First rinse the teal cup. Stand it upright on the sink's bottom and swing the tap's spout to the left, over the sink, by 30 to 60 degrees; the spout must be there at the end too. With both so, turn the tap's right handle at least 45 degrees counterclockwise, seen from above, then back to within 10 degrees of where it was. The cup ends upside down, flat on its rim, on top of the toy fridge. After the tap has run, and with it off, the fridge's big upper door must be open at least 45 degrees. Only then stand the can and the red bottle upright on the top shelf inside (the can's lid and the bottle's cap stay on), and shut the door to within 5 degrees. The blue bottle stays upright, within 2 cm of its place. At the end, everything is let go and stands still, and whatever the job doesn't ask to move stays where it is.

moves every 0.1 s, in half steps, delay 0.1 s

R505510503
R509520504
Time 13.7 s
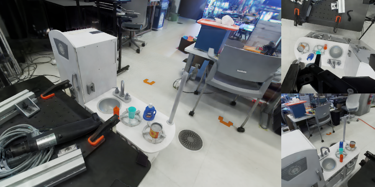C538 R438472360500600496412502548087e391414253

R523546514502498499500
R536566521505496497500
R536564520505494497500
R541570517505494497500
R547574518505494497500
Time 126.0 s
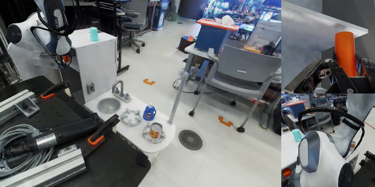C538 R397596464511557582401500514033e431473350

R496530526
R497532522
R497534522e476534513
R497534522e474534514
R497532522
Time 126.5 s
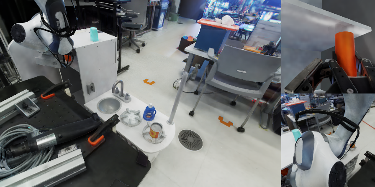C538 R397597468511557581401500514033e430476351

R494528517
R493526511
R495526505
R495524503
R495520503
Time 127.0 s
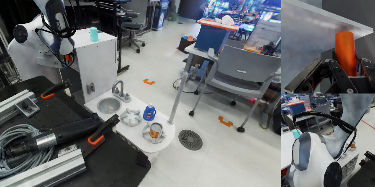C538 R397599470511558581401500514033e428478352

R497514503
R497506503
hold
hold
R502496499
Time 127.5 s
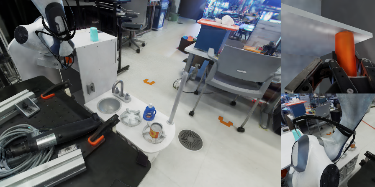C538 R396601470511559580401499514033e427480352

R500498498
R501498496
R501498496
R501498496
R501498496
R501498496
R501498496
R501498496500500498520
R501498496500500498520
R501498496500500498520
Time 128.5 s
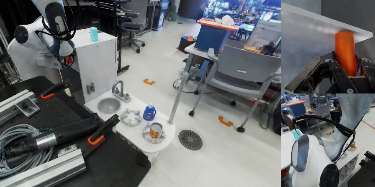C538 R396601470511559580401500514036e427480352

R501498496500500498512
hold
R502496499
R502496500
R502494500
R502494500
R502496500
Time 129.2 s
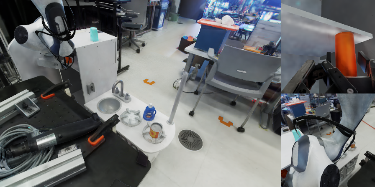C538 R396601470511559580401500514053e427480352

hold
hold
R498500491
R498502485498500501500
R495502462493500502500
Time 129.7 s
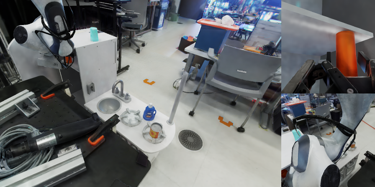C538 R396601469512559580401501514053e427479352

R494500443489500503500
R499492421483502504500
R505482408480502505500
R511476410480500505500
R513468406478498505500
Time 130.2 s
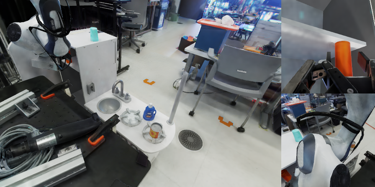C538 R396602459512565575401501515053e428473350

R516464403476496504500
R517460399476496504500
R511466422481496503500
R511464422480496505500
R512464419480498505500
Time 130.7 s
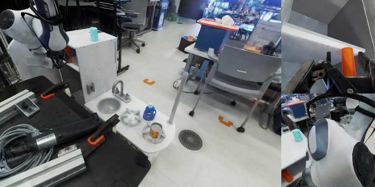C538 R399597443511574567401502514053e431460345

R514462411478498507500
R508470434484498504500
R519468435484500504500
R527468435484502506500
R529470435484502506500
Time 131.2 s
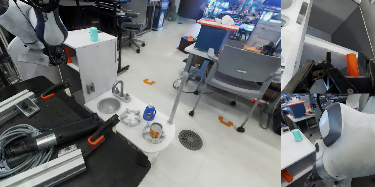C538 R404592430510581558401502515053e431449340

R542470439484508506500
R554470442486512507500
R549474453488510505500e521466464
R557478463490514506509e527474468
R565482471492518506509
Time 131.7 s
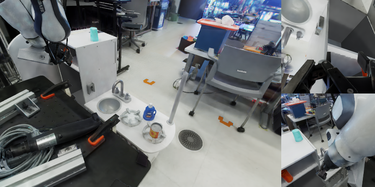C538 R415589419514585550403502523054e433442334

R564486477494518507507
R569490487498520508506
R574492494499522506506
R577494499500524506505
R552494505500518508500
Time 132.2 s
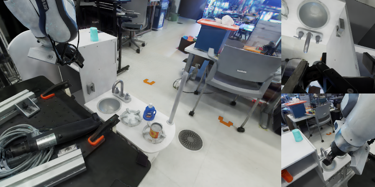C538 R431587414521587545407503537068e437439329

R552496507502520509506
R559496511502522507506
R571496514504526507500
R555496518504520507500
R561500520505520505505
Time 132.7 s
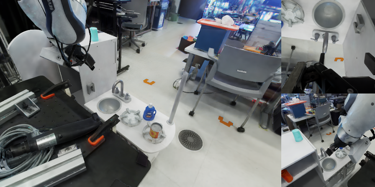C538 R446587411528587541414504551074e440439327

R565502521505522505505
R575504521505526505500
R556506523505520505500
R559512519505522503506
R564522516505526503506
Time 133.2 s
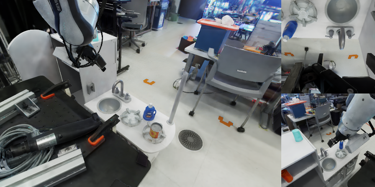C538 R460586410534587537422503563080e443439326

R571528514506528501500e540536506
R576538509506530501500e543542509
R577550505506532501500
R568554507506532501500
R564562506506532500500
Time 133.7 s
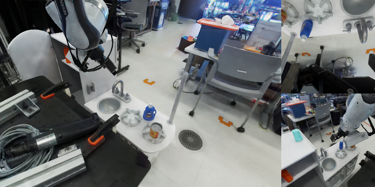C538 R475588406543585531436505577085e446441325

R563568504507534496500
R557570502507532496500
R554576497507532496500
R553582493508532494500
R551584492508532494500
